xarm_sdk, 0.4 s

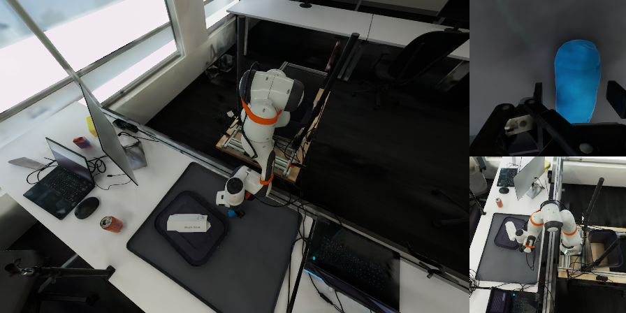R 426 36 24, 0 0 -100, 34 94 0, 70. Camera 689 177 1027, -49 -26 -83, -46 89 0
arm.set_servo_cartesian([426.3, 36.5, 23.6, -179.8, 0.0, 160.1])
arm.set_gripper_position(682)

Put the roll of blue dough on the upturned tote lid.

arm.set_servo_cartesian([423.7, 36.7, 23.5, -179.8, 0.0, 160.1])
arm.set_gripper_position(680)
